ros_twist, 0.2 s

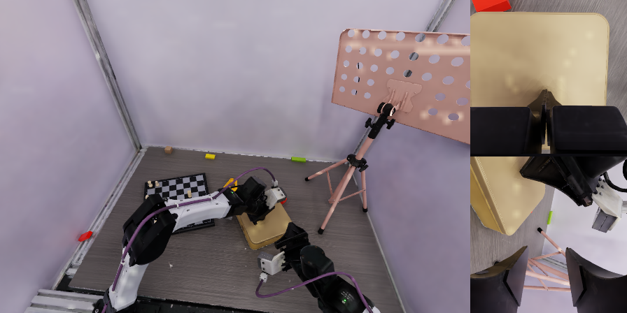R 245 -187 165, 82 40 -40, 36 18 91, 50. L 342 -110 80, 31 -63 -71, -89 -45 1, 0. Camera -89 -22 828, 71 5 -71, 9 -100 3

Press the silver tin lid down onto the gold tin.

right_twist: {linear: {x: 0.000, y: 0.000, z: 0.000}, angular: {x: 0.00, y: 0.00, z: 0.00}}
right_gripper: {position: 0.050}
left_twist: {linear: {x: 0.008, y: 0.010, z: 0.151}, angular: {x: -0.05, y: 0.01, z: -0.03}}
left_gripper: {position: 0.040}
